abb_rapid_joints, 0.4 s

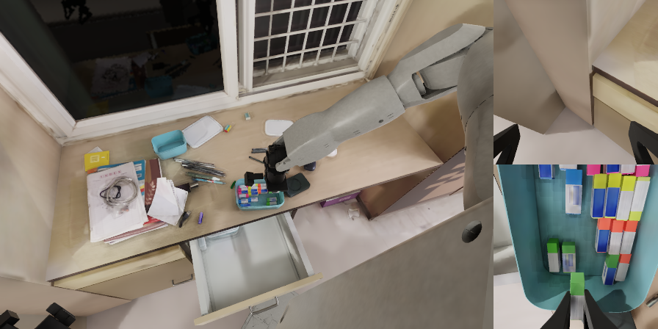R joints -30 -77 79 107 -63 -51 -3, 319 -409 78, -2 0 -100, 60 -80 -1, 11. L joints -5 8 -1 -97 1 40 0, 607 271 153, 80 5 -60, -3 -99 -12, 89. Torso joints -203. Base. Head -57 57. Camera 183 -18 866, 29 -45 -84, -84 -55 0
T_ROB_R: MoveAbsJ [-29.5,-77.0,78.9,106.6,-62.9,-50.5,-3.2], vmax, fine, tool0;
T_ROB_R: g_MoveTo 10.6;
T_ROB_L: MoveAbsJ [-4.6,7.8,-0.9,-97.1,0.5,39.7,0.1], vmax, fine, tool0;
T_ROB_L: g_MoveTo 89.0;
Set_torso [-202.6];
Set_base [0.0,0.0,0.0];
Set_head [-56.7,57.5];

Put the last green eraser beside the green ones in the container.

T_ROB_R: MoveAbsJ [-29.7,-77.0,78.9,106.4,-62.9,-50.4,-3.2], vmax, fine, tool0;
T_ROB_R: g_MoveTo 3.9;
Set_base [-0.1,0.1,0.0];
